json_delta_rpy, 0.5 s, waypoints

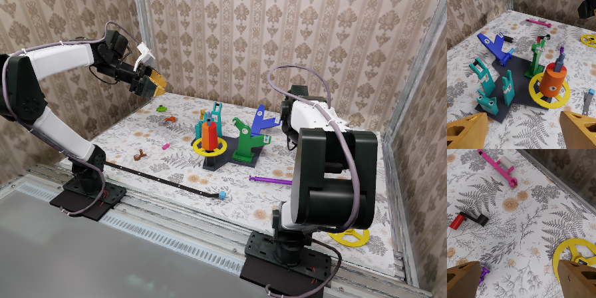R 234 -341 164, 52 -47 -71, -66 -75 2, 64. L 261 183 274, 41 -80 -43, -88 -47 4, 60. Camera -405 -304 598, 76 31 -58, 38 -92 0

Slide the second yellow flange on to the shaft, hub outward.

{"right": {"position": {"x": -52.4, "y": -53.9, "z": -29.4}, "rotation": {"roll": 8.7, "pitch": 5.3, "yaw": -19.4}, "grip": 0.68}, "left": {"position": {"x": 0.0, "y": 0.0, "z": 0.1}}}
